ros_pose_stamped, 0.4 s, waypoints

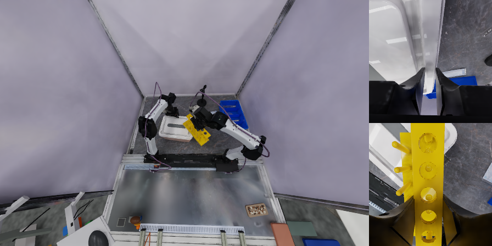R 192 -51 282, 49 38 -79, 61 -79 0, 39. L 351 114 164, 5 -12 -99, 99 -12 7, 16. Camera -164 12 955, 49 4 -87, 1 -100 -4
right_pose: {position: {x: 0.1923, y: -0.0505, z: 0.2821}, orientation: {x: -0.895, y: -0.305, z: -0.307, w: 0.107}}
right_gripper: {position: 0.0386}
left_pose: {position: {x: 0.3507, y: 0.1135, z: 0.1641}, orientation: {x: 0.749, y: 0.659, z: -0.019, w: 0.064}}
left_gripper: {position: 0.0163}

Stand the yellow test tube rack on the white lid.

right_gripper: {position: 0.0000}
left_pose: {position: {x: 0.3398, y: 0.1163, z: 0.1640}, orientation: {x: 0.740, y: 0.670, z: -0.039, w: 0.044}}
left_gripper: {position: 0.0000}
